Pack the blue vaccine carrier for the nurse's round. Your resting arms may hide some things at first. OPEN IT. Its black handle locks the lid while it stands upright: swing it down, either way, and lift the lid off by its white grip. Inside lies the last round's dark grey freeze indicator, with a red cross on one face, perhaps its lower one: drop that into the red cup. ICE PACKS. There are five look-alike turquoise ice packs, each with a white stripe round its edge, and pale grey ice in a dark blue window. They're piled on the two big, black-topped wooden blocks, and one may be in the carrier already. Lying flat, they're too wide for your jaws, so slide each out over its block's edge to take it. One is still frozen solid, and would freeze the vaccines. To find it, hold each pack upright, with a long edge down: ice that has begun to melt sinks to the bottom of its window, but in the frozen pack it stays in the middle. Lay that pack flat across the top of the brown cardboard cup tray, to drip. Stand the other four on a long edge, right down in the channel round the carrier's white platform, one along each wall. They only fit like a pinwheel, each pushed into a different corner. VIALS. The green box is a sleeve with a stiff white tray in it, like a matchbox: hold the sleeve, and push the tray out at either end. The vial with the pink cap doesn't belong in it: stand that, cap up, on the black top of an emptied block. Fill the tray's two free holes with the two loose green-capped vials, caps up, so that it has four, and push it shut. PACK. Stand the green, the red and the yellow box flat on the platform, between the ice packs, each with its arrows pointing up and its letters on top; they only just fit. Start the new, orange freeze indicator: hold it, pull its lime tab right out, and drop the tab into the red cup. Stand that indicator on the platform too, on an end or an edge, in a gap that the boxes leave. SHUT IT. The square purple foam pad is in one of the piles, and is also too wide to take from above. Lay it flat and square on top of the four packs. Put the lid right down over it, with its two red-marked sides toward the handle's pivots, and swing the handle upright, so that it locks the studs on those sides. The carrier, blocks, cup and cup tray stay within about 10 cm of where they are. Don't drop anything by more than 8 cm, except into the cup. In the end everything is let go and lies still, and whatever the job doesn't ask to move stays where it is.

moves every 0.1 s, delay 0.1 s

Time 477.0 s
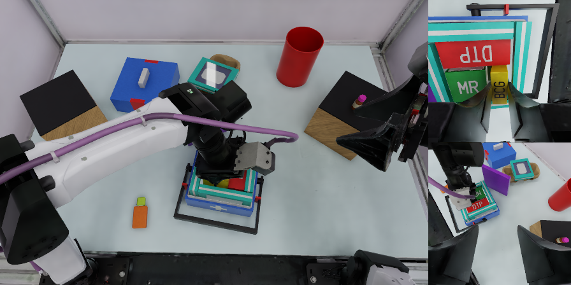C563 R554596304425537555559499581065 L503651299536592482481489402024

L498514498497499503490
L498512498497499503490
L498510498497499503490
L497510498498499503490
L497509498498499503490
L497509498498499503490
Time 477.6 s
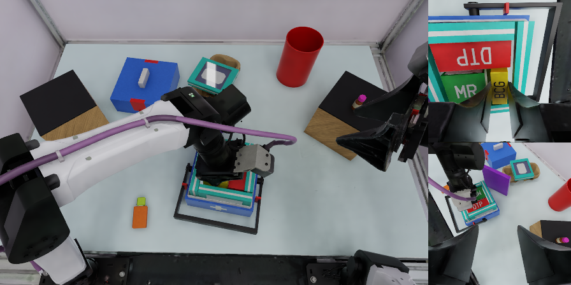C563 R554596304425537555559499581065 L503653299535592482481488403024

L497508498498499503490
L498506499498499502490
L498503499
hold
hold
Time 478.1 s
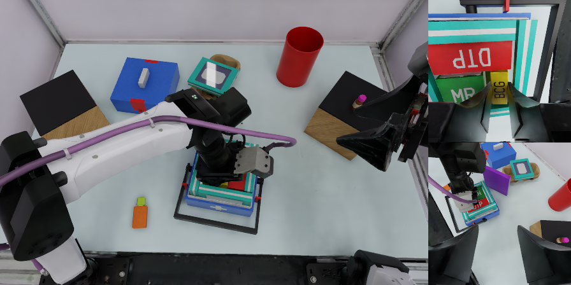C563 R554596304425537555559499581065 L502655299534592480481486403024

L499500500500500501514
L499500500500500501505
hold
hold
hold
hold
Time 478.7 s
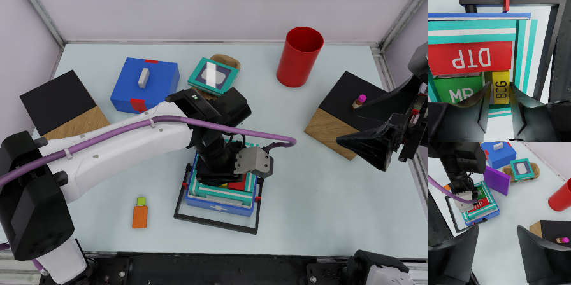C563 R554596304425537555559499581065 L502655299533592480481486403029

hold
L501496501
L501493502501500499500
L501489501
L500485501
L500481500501500500500
L499480500
L499476499
L498473499
